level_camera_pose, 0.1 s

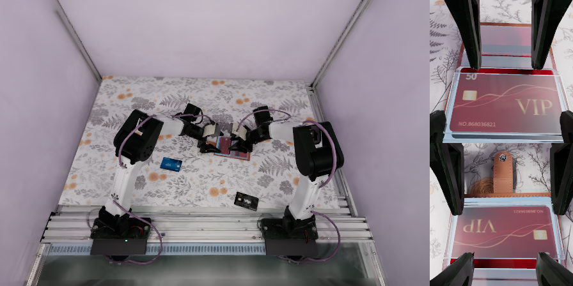R 111 816 460, -69 72 10, 16 2 99, 48. L 55 829 473, 87 47 -14, -16 -1 -99, 87. Camera 850, 4 87 49, 100 -4 0
R528704365431572510516502599048 L514707368587547486484499401087

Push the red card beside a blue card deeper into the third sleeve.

R528705365431572510516502599049 L514708368587548486485498401087
